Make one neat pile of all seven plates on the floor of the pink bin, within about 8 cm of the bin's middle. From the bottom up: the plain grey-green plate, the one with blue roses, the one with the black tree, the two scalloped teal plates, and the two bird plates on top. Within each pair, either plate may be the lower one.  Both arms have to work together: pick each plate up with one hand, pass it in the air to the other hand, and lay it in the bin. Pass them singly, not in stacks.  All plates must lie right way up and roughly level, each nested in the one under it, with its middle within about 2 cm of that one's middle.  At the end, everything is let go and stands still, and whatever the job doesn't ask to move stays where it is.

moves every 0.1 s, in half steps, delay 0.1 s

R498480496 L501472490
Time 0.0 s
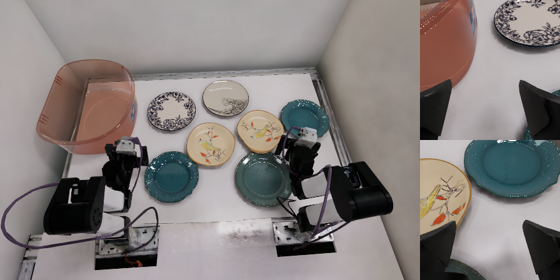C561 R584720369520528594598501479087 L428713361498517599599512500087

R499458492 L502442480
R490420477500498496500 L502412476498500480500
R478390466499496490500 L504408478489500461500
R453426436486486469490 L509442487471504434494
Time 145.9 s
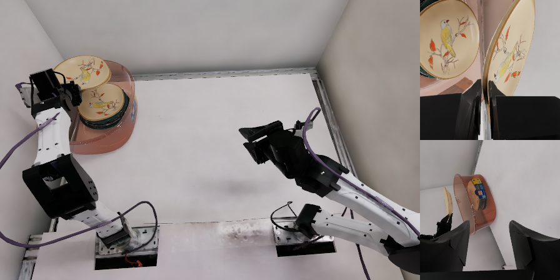C561 R529667346467545583534588466051 L382674394461558572496421561006

L502598506496500500494
L499622510
L497630518
L492630523
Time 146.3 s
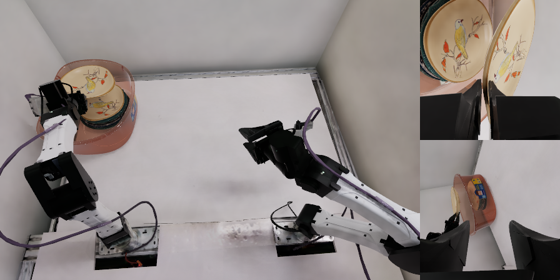C561 R529667346467545583535588466051 L383688393462559571495422563006

L490634525
L493614516498498502494
L493590510
L496564500
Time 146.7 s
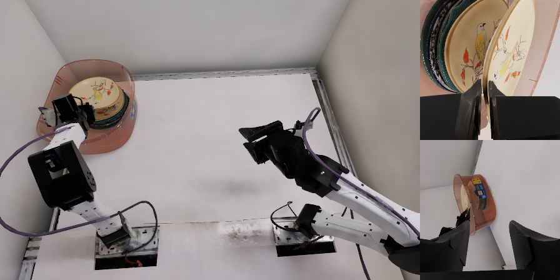C561 R529667346467545583535588466051 L382705394462561570495423564006

L496550494
L499550484496500502514
L502556476488500499500
L501560482478500498500
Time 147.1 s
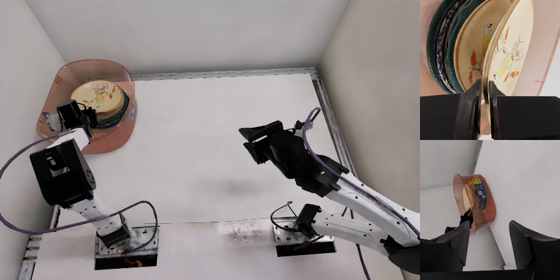C561 R529667346467545583535588466051 L382705394461556573497420559018

L504580478464500495492
L506588478460498493490
L507588483458500493492
L503586484462500493500
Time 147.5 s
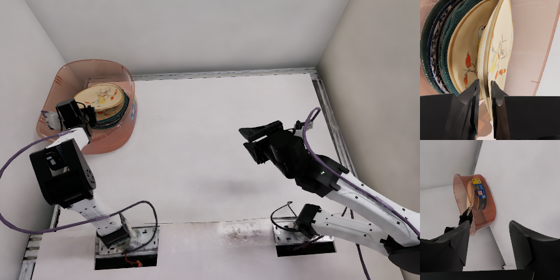C561 R529667346467545583535588466051 L381705395460557572497420560011

L503584484464500493500
L505578486468500496500
L507572486470500496500
L507570490470500496500
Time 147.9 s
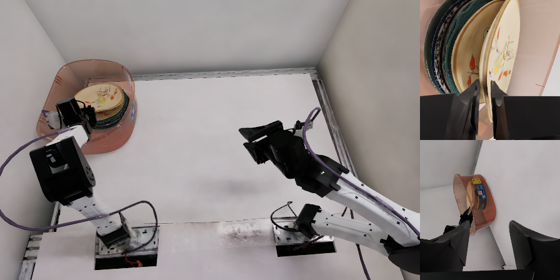C561 R529667346467545583535588466051 L381707395461559570496422563011

L507566492472500496500
L509568493472500496500
L511566493474500496500
L511564491474500496500
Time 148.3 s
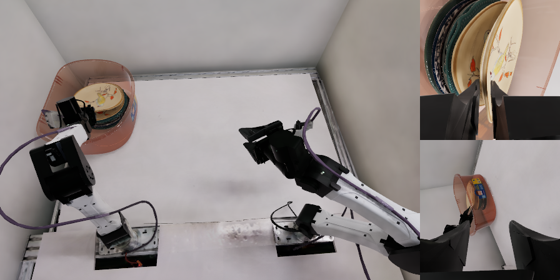C561 R529667346467545583535588466051 L380708396460560569496423564011

L511564491474502496500
L511562491474502496500
L513562491474502496500
L513560489476502496500
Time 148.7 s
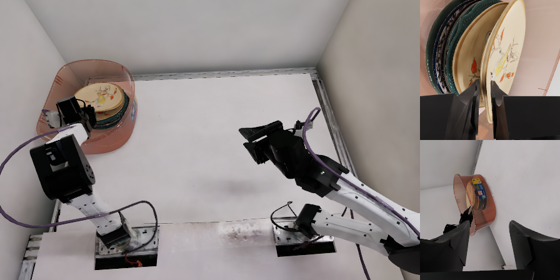C561 R529667346467545583535588466051 L380710396460562568495425566011

L513546485480502497500
L507528483486500497505
L501516486490500497505
L499512488492500497520
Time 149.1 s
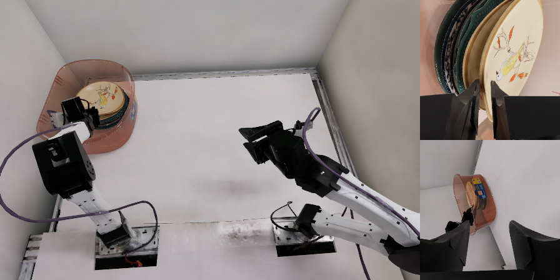C561 R529667346467545583535588466051 L382714396462566564495429570015

L499510490494500500517
L499504482492498499512
L500504470490498497500
L503498460486498497500
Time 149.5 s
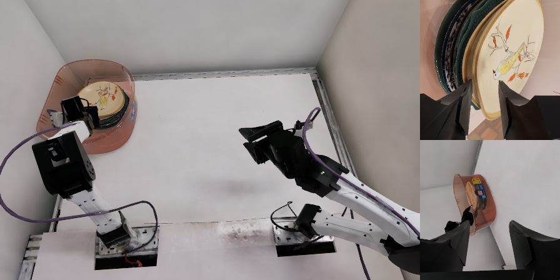C561 R529667346467545583535588466051 L382714396462567564496430571031

L504488452486498497500
L506464448488500497500
L506442450492500497500
L501406456500498498512
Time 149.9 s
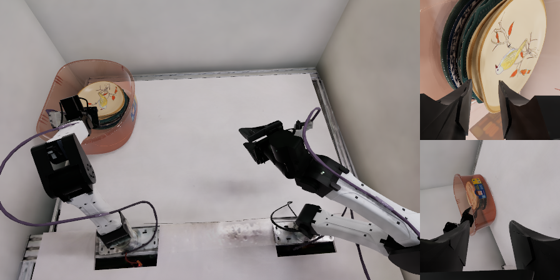C561 R529667346467545583535588466051 L383710392463569562496432574031

L499378462506498498512
L498356470512498499528
L500352472514500499520
L504390472510500495516
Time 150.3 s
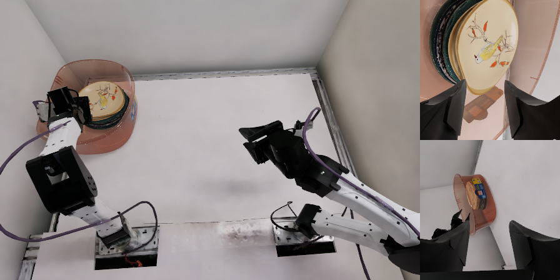C561 R529667346467545583535588466051 L382688391460563566498427568061

L506430472505502492500
L508476475499502490500
L508504477495500490500
L507508481497500492500
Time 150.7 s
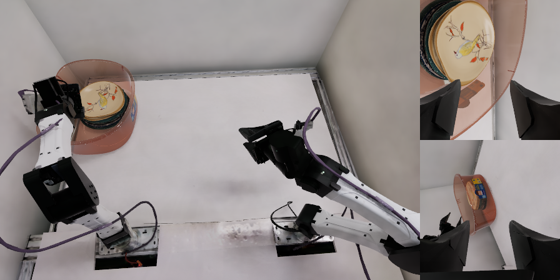C561 R529667346467545583535588466051 L382679389460561568498425566063

L505504484498500494500
L505500486500500494500
L505500486500500494500
L503500486
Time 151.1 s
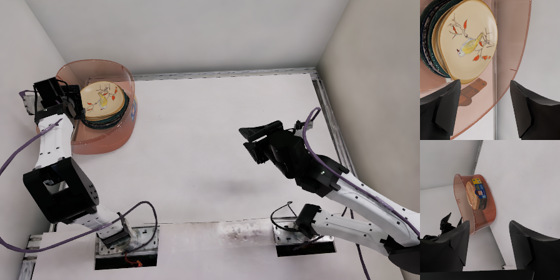C561 R529667346467545583535588466051 L382680389460562568497425566063

L501500488
L503506492
L502512494
L502518496
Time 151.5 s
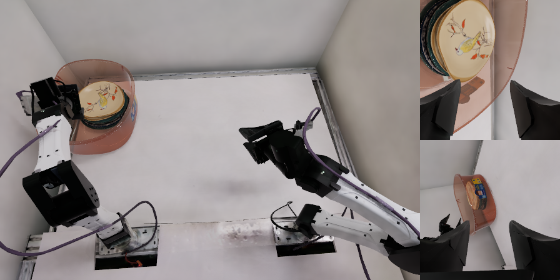C561 R529667346467545583535588466051 L382677387461561569497424565063

L502516498
L500512498
L500506500
L500504500
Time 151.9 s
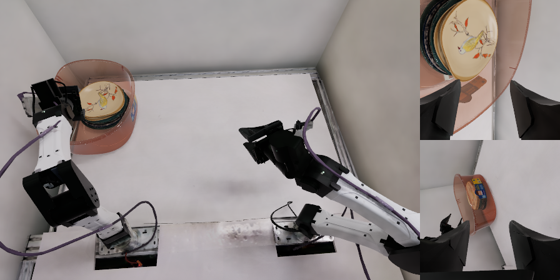C561 R529667346467545583535588466051 L383679387461562568496425566063

hold
hold
hold
hold
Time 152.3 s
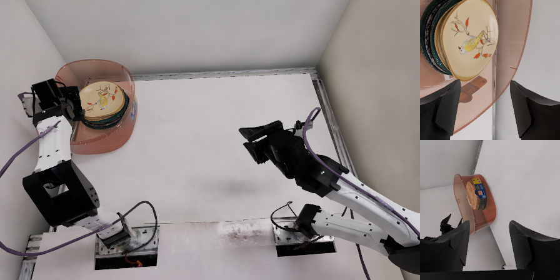C561 R529667346467545583535588466051 L383679387461562568496425566063

hold
hold
hold
hold
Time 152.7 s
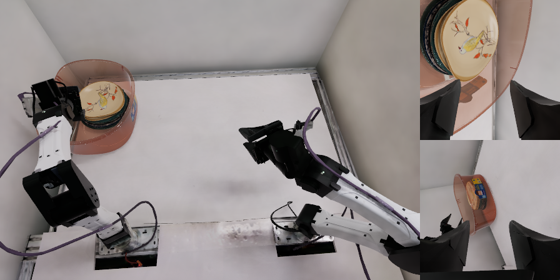C561 R529667346467545583535588466051 L383679387461562568496425566063

hold
hold
hold
hold
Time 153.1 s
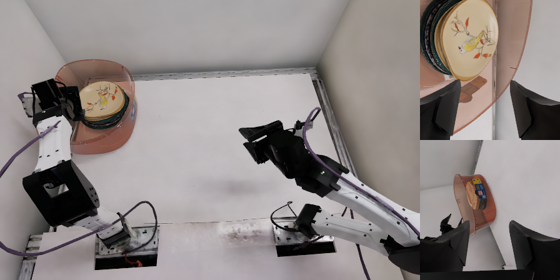C561 R529667346467545583535588466051 L383679387461562568496425566063

done
